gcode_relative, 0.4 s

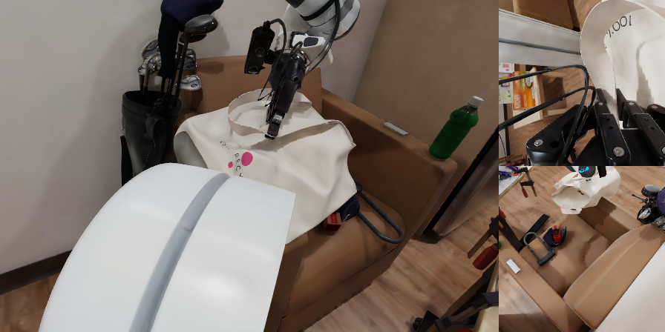R 587 271 194, -41 70 -59, 53 -34 -78, 16. Camera 279 680 482, 53 -60 -60, -70 -71 9

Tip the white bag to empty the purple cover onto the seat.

G91 G1 X1.5 Y3.2 Z7.1 A0.0 B-0.1 C0.0 S29.5
